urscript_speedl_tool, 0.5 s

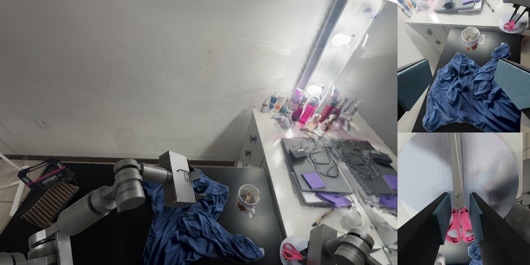R 392 803 147, -7 100 4, -48 0 -88, 23. L 4 582 321, 59 76 29, 24 18 -96, 82. Base. Camera 821, 1 72 69, 100 -1 0

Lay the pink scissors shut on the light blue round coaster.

speedl(in_tool([0.000, 0.001, 0.004, 0.00, 0.00, 0.00]), a=5) # right
rq_move(255) # right
speedl(in_tool([0.000, 0.000, 0.000, 0.00, 0.00, 0.00]), a=5) # left
rq_move(0) # left
set_base([0.000, 0.000, 0.000])
